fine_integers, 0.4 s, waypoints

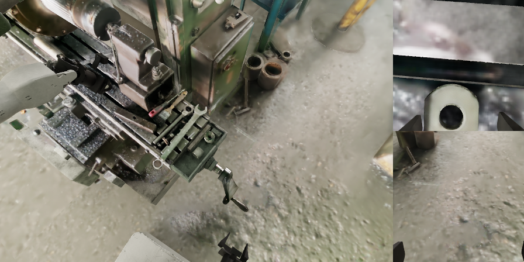R 440 -264 -368, 93 -3 -37, -3 -100 2, 89. L 654 534 18, 41 -1 -91, -5 -100 -1, 55. Base. Camera 383 -69 820, 33 20 -92, 52 -86 0
44032,-26444,-36759,25729,-153,17474,8893,65434,53404,1824,-30677,837,-6666,5513,0,0,0

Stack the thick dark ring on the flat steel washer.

44003,-26462,-36787,25739,-160,17454,8893,56881,45247,4641,-31060,4467,-6704,5648,-1,0,-1
